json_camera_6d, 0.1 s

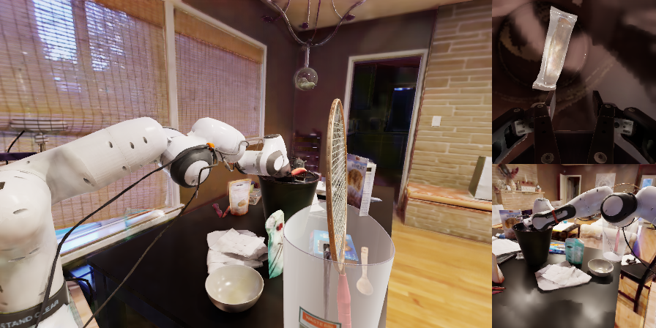R 199 181 1111, 29 85 43, 13 -48 87, 48. Camera 531, 2 -98 -20
{"arm": {"position": [0.199, 0.181, 1.111], "rotation": [-0.949, 0.196, 0.248, 0.127, -0.483, 0.866], "gripper": 0.048}}

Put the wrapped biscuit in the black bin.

{"arm": {"position": [0.194, 0.165, 1.105], "rotation": [-0.946, 0.180, 0.270, 0.151, -0.492, 0.857], "gripper": 0.048}}
